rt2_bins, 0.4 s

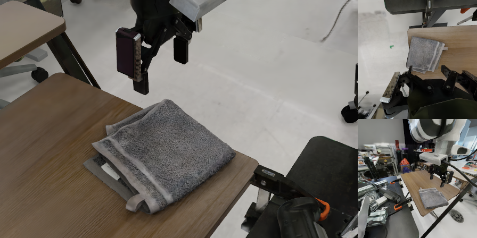R 540 -134 154, -1 0 -100, 0 100 0, 88. Camera 189 321 570, 44 -62 -65, -82 -58 0

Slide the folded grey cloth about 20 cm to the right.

0 128 128 128 128 128 128 0
